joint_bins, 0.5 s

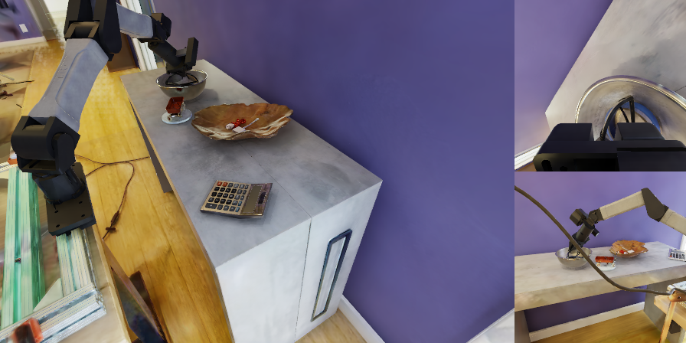R joints 50 154 132 -29 18 91, 441 501 82, 63 26 -73, -51 -57 -65, 3. Camera 118 -530 433, 41 65 -64, 83 -56 -4

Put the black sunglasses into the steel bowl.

128 132 127 129 128 127 0
